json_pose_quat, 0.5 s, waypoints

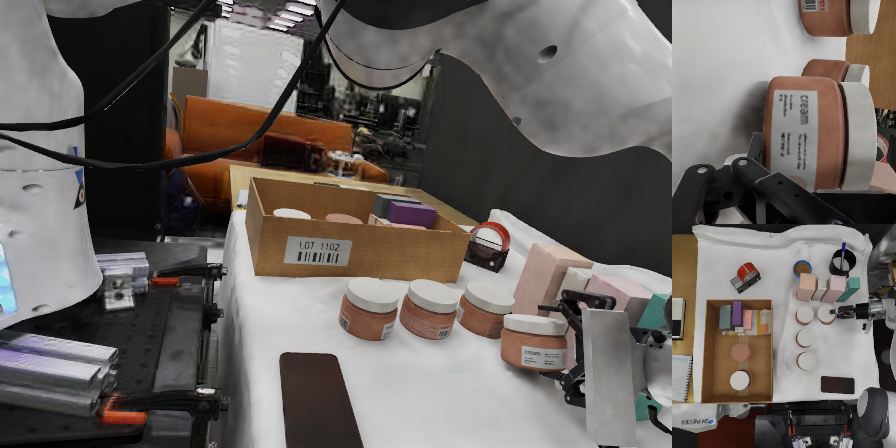R 671 -69 66, 0 90 -44, 0 44 90, 89. Camera 183 -450 347, 31 90 -31, 95 -27 19
{"arm": {"position": [0.671, -0.069, 0.066], "rotation": [0.001, 0.000, -0.849, -0.528], "gripper": 0.089}}

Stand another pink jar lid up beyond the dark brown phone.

{"arm": {"position": [0.670, -0.110, 0.096], "rotation": [0.000, 0.001, -0.850, -0.527]}}
